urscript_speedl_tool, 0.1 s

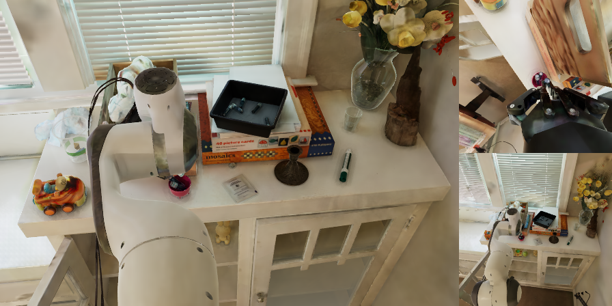R -131 683 632, -3 95 31, 39 -27 88, 13. Camera 1170, 0 71 71, 100 0 0

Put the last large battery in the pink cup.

speedl(in_tool([0.000, 0.000, 0.000, 0.00, 0.00, 0.00]), a=5)
rq_move(255)
